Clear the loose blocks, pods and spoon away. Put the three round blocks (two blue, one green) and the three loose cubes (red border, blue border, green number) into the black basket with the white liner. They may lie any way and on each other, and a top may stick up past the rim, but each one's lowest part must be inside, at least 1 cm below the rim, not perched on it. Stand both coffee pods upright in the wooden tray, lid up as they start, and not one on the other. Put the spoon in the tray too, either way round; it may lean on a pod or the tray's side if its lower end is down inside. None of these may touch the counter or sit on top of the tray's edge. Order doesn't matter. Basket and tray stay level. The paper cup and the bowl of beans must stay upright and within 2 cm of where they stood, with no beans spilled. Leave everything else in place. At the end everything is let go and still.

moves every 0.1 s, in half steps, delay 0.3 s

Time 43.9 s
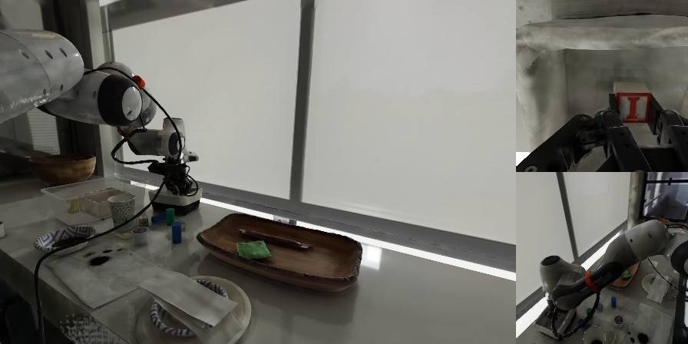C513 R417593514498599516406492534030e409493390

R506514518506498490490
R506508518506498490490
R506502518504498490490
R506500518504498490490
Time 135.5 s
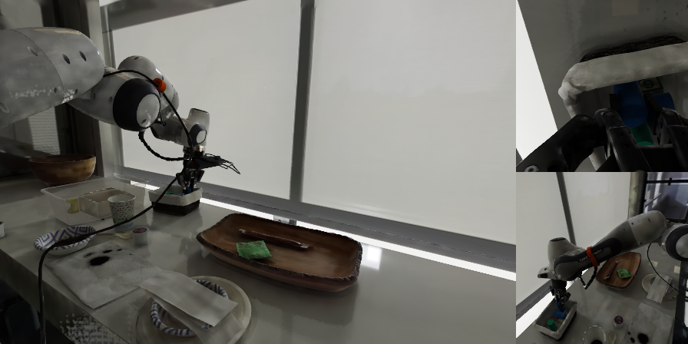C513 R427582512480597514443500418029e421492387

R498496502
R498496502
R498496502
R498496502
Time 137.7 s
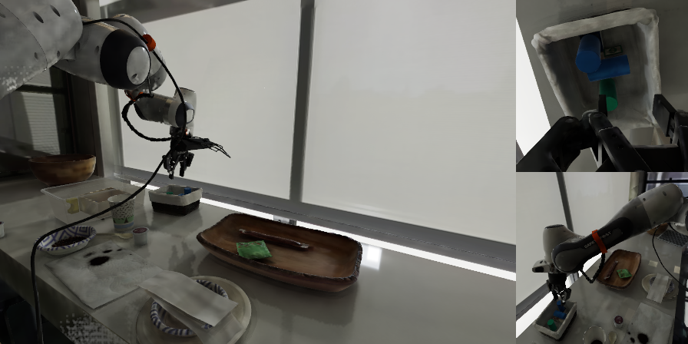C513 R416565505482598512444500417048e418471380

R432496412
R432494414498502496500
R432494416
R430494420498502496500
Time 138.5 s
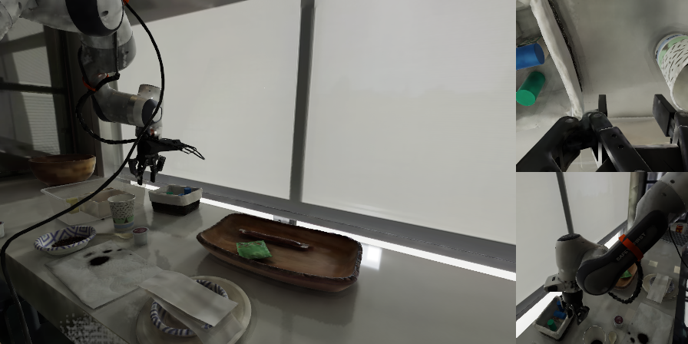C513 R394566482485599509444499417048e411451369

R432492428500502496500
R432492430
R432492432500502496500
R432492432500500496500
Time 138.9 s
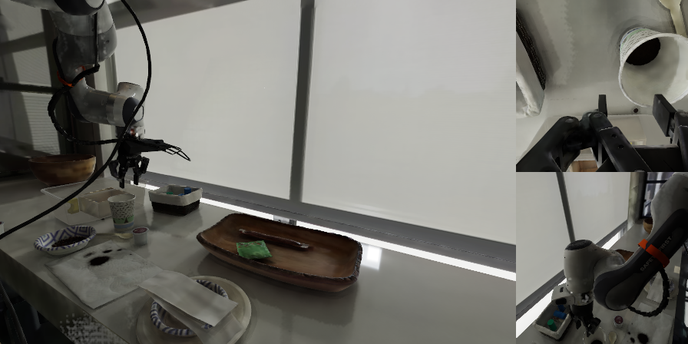C513 R383566472487599507444499417048e407445364

R432492436500500494500
R430494438
R430498442500500494500
R428500444
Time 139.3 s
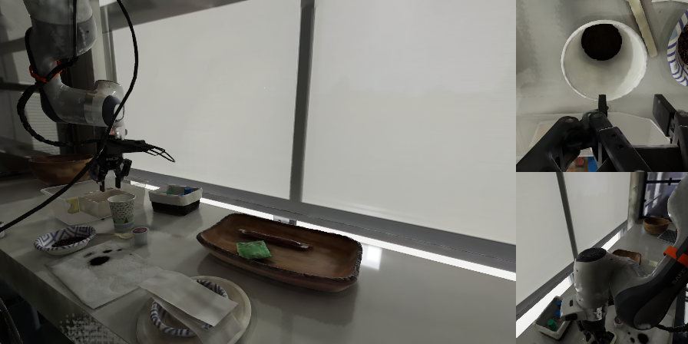C513 R372567461489599505444498417048e402441359

R428504448
R426506450502502496500
R426510454
R422514458502500496500
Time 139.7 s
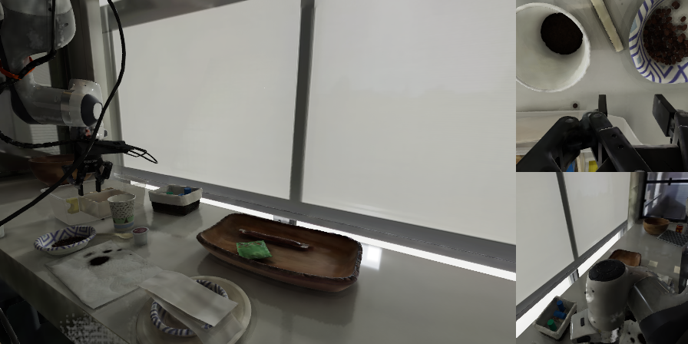C513 R361568451491600504444498417048e398438355

R420518462500500496500
R420520468
R416524476500500496500
R412528482
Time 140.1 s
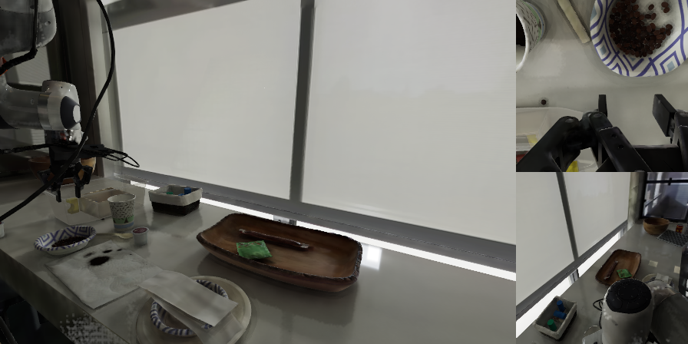C513 R349570443493600503443498418048e394437353

R406532490500500498500
R404534498
R400532512500500498500
R398532520
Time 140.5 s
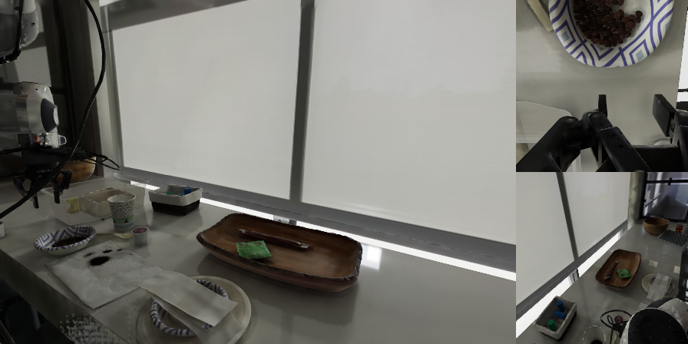C513 R338573436496600502444499417048e389438354

R396532528498502496500
R396532532
R398530536496500494500
R398528540496500494500
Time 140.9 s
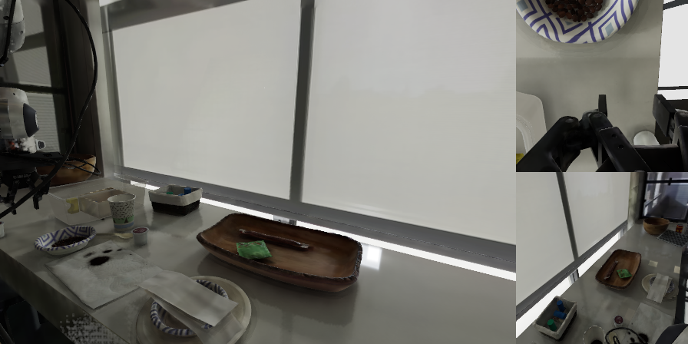C513 R324577433496600502444500417048e384441357

R404528540496500494500
R414526540496502496500
R426524538
R450520534
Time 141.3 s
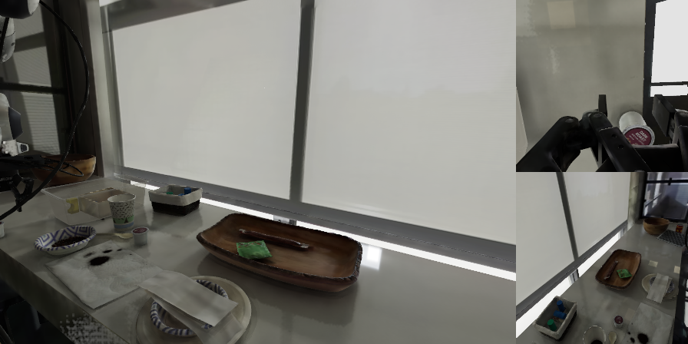C513 R310580434498600501444500417048e378447362

R460518532
R466516530
R466514526
R468514524
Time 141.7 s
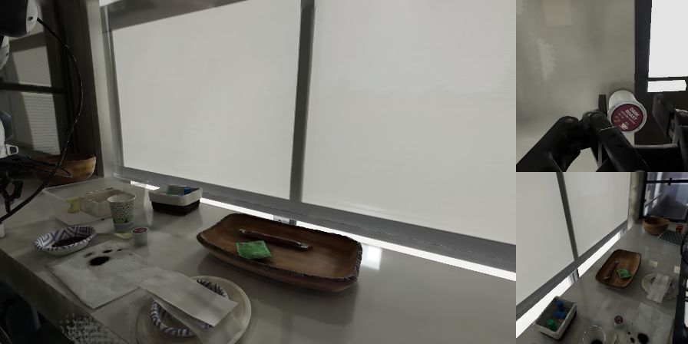C513 R300582436498600500443499418048e373452366

R470512522
R472512522
R474512520
R474512520
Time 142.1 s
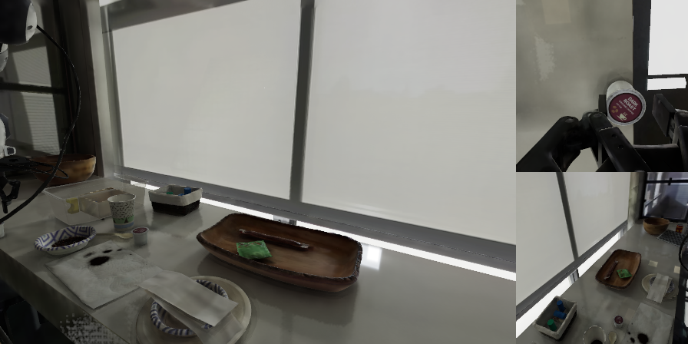C513 R296583437498600500443499418048e371455367

R480512520
R484512518
R490510518
R492510516
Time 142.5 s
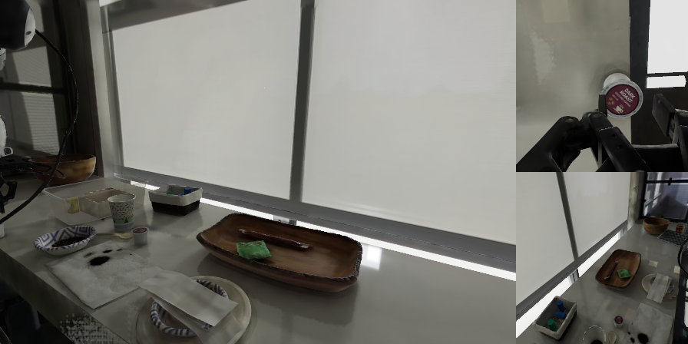C513 R293583438498600500443499418048e369457368

R494508516
R494508514
R494508512
R494506510
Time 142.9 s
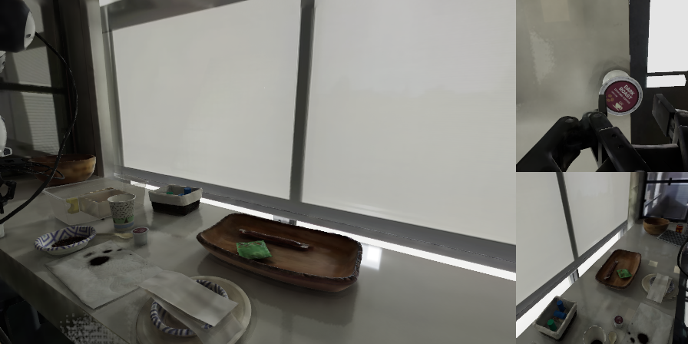C513 R292584438498600500443499418048e369458369

R496504506
hold
hold
R502496498
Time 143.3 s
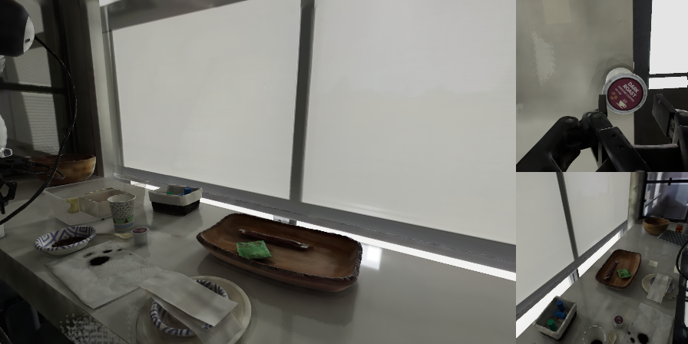C513 R291585440499600500443499418048e367459369

R502496498
R502498498
R502498496
R502498496
R502498496
R502498496
R502498496
R502498496
R502498496
R502498496
R502498498
R502498498
R502496498
R502496498
R502496498500500498533
R502498498500500498533
R502500500500500498530
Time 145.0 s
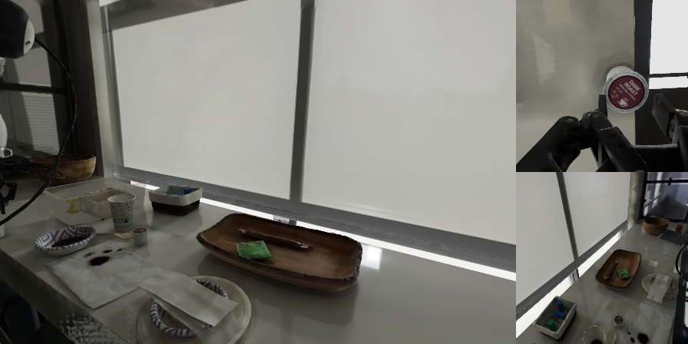C513 R291585440500600500443499418048e367460370

R502500500500500500520
R502502502500500500511
R500500502
R500500502
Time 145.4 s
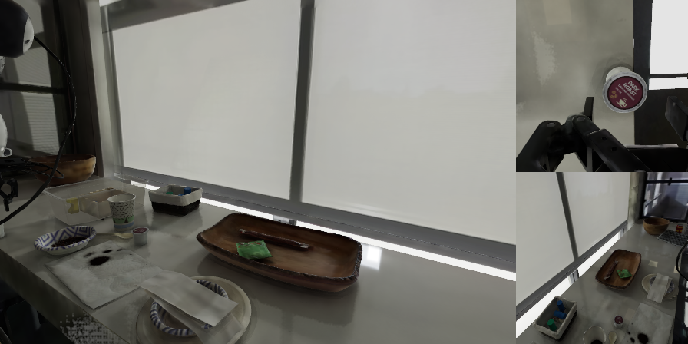C513 R291584440500600500443500418075e367460370

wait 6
R498520500
R498534500
R496542500
R492550502
R488548504
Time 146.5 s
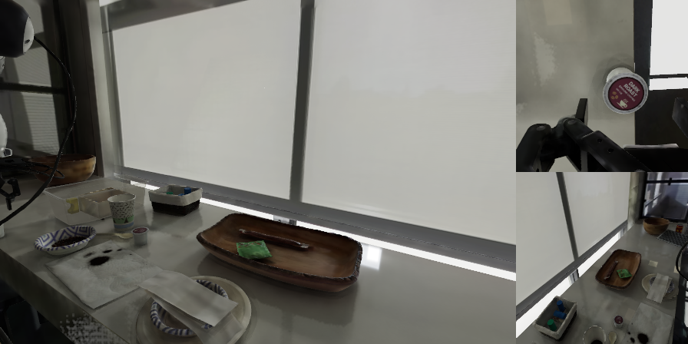C513 R292585440500600499443500418081e367460370

R486546506
R484540508
R484536508
R484534510
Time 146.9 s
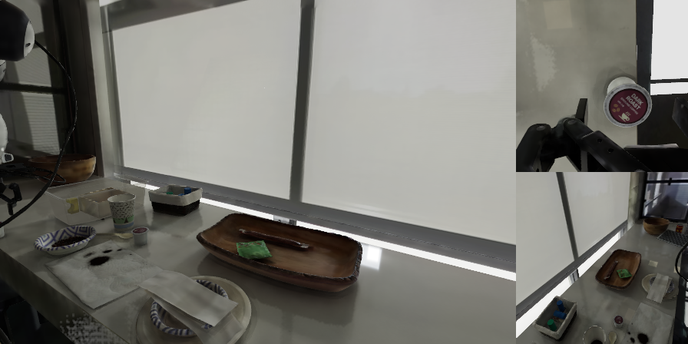C513 R293589439502600499443500418081e366461371

R484534510
R482530510
R482526512
R482520512
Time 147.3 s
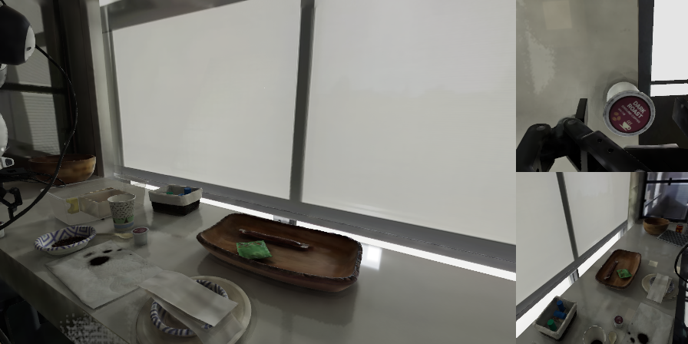C513 R293593439502600499443500418081e366463371

R482516512
R482516512
R482516512
R484514510
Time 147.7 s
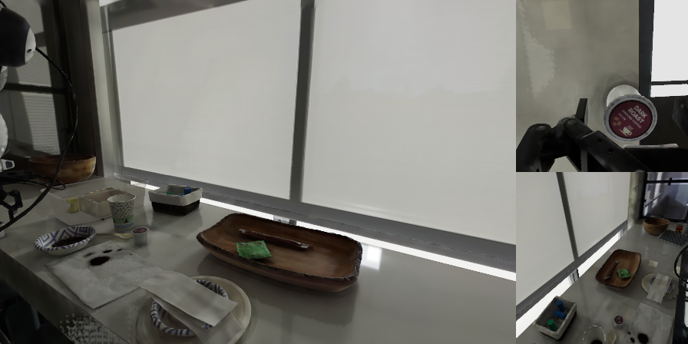C513 R293594438502600498443500418081e365464372

R490512508
R494506506
R498502504
hold
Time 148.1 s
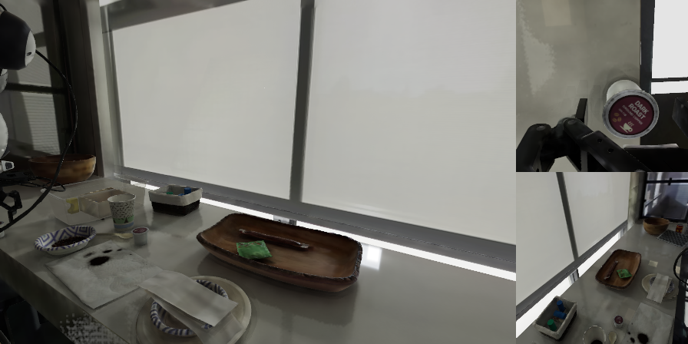C513 R292596439500600499443500418081e365465372

R502496500
R502496498
R502498496
R502498496
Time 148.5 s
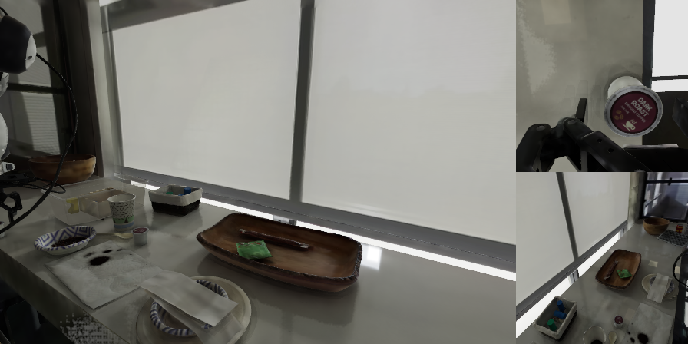C513 R291597440500600500443500418081e364467373

R502498496
R504498496
R504498498
R504498498
R504498498
R504498498
R504498498
R504498498
R502498496
R502498496
R502498496
R502496498500500500460
R502496498500500500460
R502496498500500500460
R502498498500500500460
R502498498500500500460
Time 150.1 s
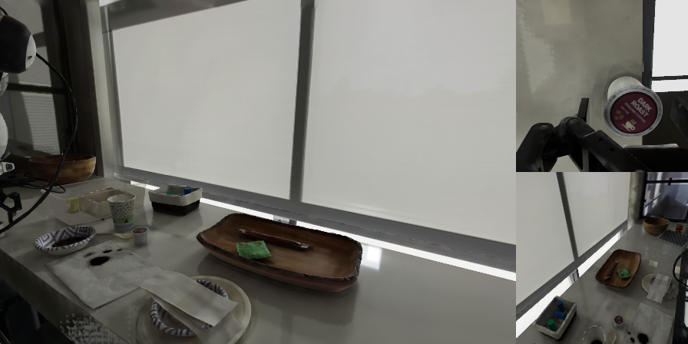C513 R291597440500600500443500418073e364466373

R500500500500500500460
R500500500500500500460
R500500502500500500460
hold
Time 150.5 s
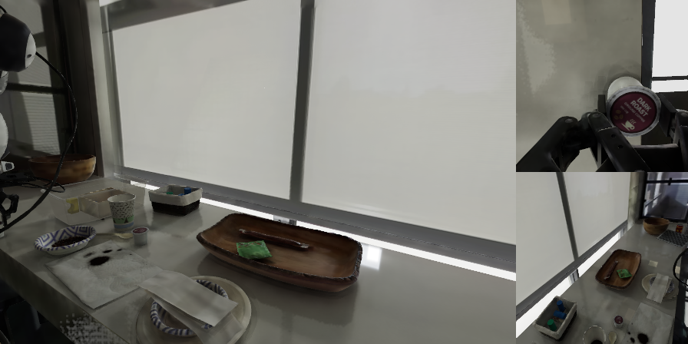C513 R291596440500600500443500418049e364466373

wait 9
R502476500
R506450500
R526426498500502500490
R548408492498506500490
R568416484496510500490
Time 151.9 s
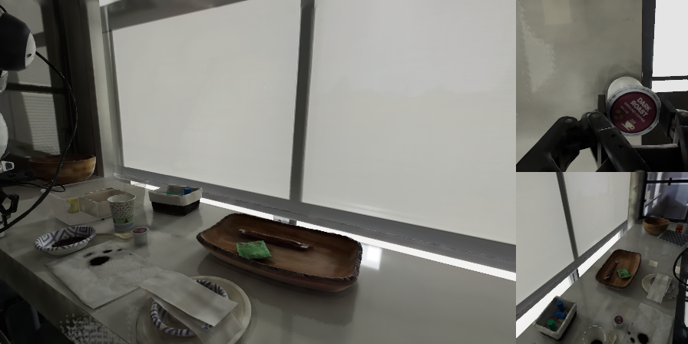C513 R291595440500600500443500418049e365465372

R582428478494510500490
R590448474494510502490
R592462470494508502490
R594474470494508502490
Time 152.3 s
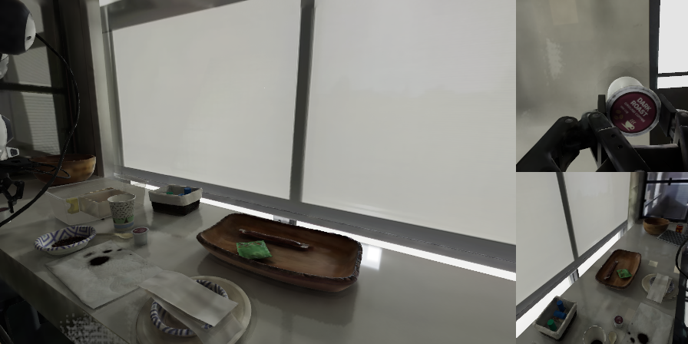C513 R297584443501600502440502420049e369458369

R590480472496508504490
R588486476498508506490
R588490478498508506490
R588492480498506506490
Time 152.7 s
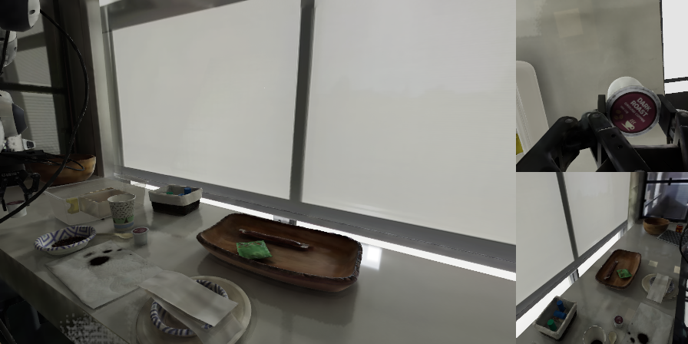C513 R312578442503600501435502424049e376450365

R588492482498506506490
R588492486500508506490
R588492486500508506490
R588492486500508506490
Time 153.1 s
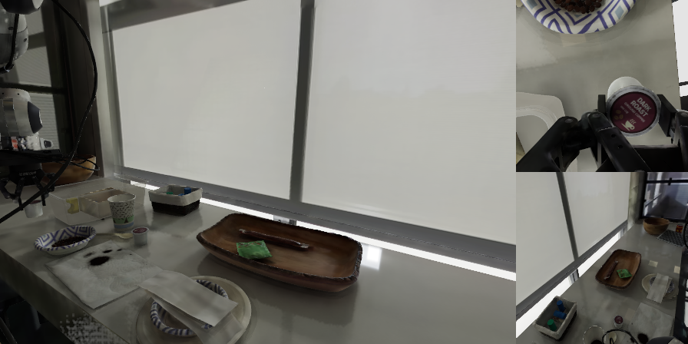C513 R326577441502600500431501428049e382445361

R586492488502506506490
R586490488502506506490
R586490488502508504490
R584490490502508504490
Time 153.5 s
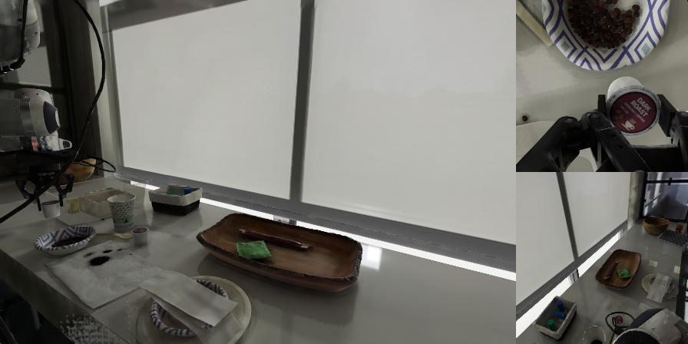C513 R341576440502600499427501432049e387441358

R584490490502508504490
R584490492502506506490
R584492492502506506490
R584492494502508506490
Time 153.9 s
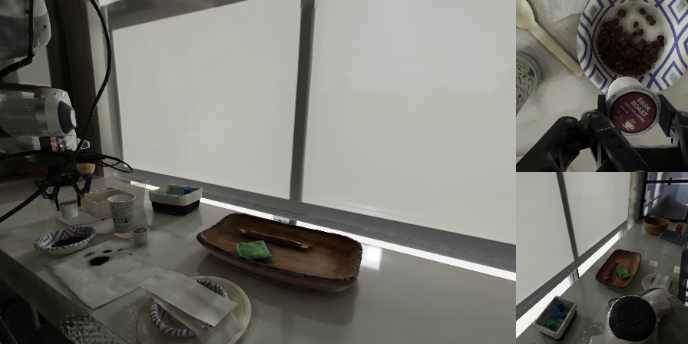C513 R355576439502600499423501436049e391438354

R584492494502508506490
R584492494502508506490
R584492494502506504490
R584492496502506504490
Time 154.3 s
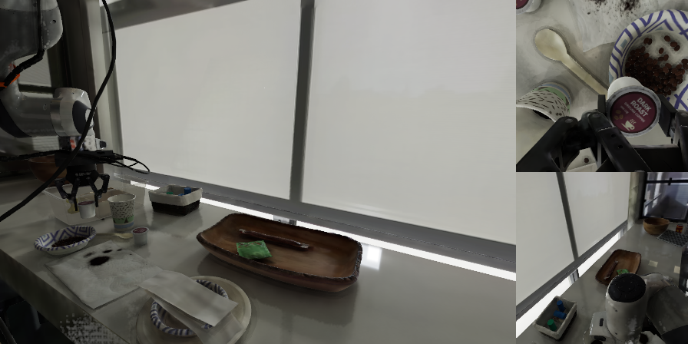C513 R370575439502600499420501440049e395436351

R582492496502506504490
R582492498504508506490
R582492498504508506490
R584492498504508504490
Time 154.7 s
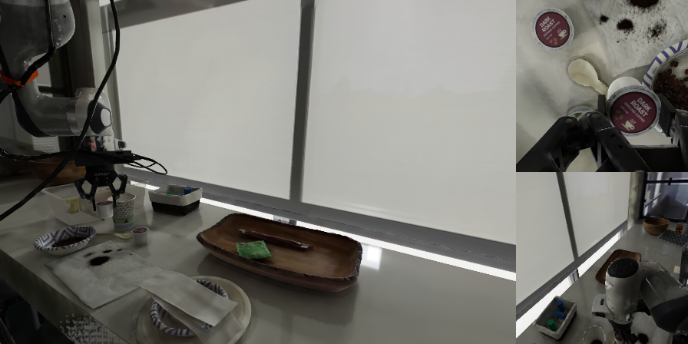C513 R384575438502600498417501445049e398435349

R584492500504506504490
R582492500504506504490
R582494502504506504490
R582494502504508504490
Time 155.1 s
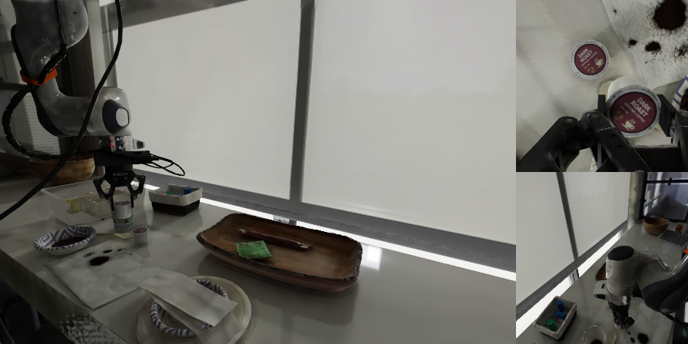C513 R399574437502600498413501450049e401434347

R584494502504508504490
R584494504504508504490
R584494506504506504490
R584492510504506504490
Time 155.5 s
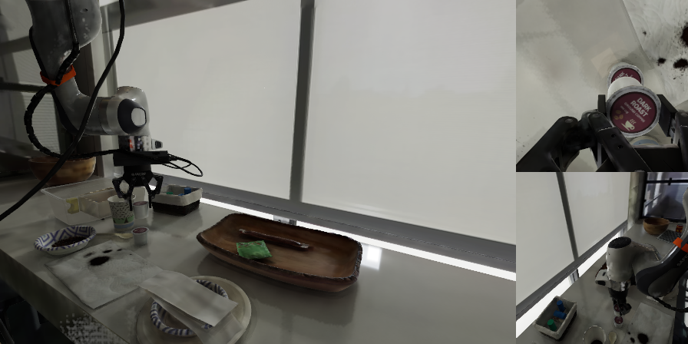C513 R413573437502600498411501455049e405434346

R586492512504506504490
R586494514502508504490
R588496514502508504490
R588500514500508504490
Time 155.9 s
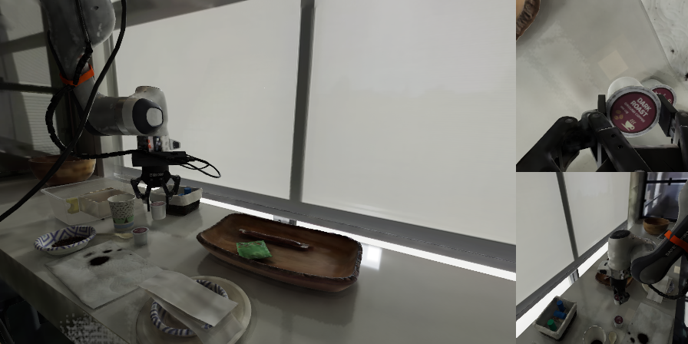C513 R427573435502600499408501460049e408434346

R588504514500506506490
R588506516498506506490
R588508516498506506490
R590508518500506506490
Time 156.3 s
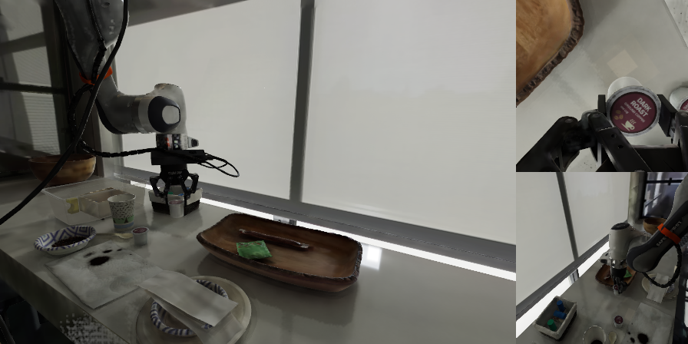C513 R441571435502600500406502466049e411434345

R590510518500506506490
R590514518500506506490
R590520518498508504490
R588530518500508504490
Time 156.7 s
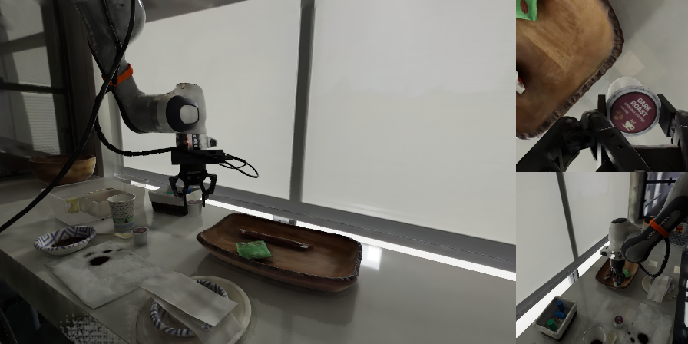C513 R455570434502600500404502471049e415435347

R588538520500508506490
R582552520500506506490
R580564520500506506490
R564574520500504506490
